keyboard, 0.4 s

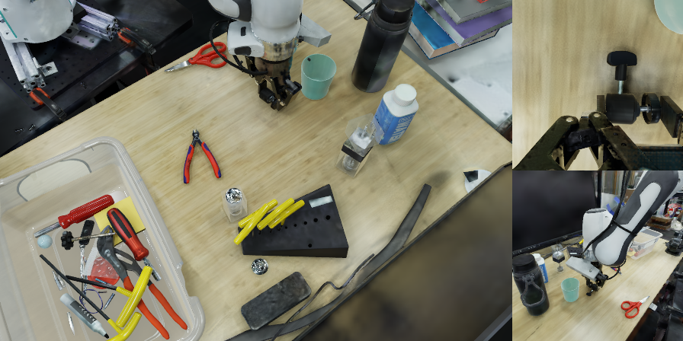R 38 803 585, 0 100 0, 69 0 -72, 54. Camera 823, 1 89 45, 100 -1 0

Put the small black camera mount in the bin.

> a3 r18 s3 x40
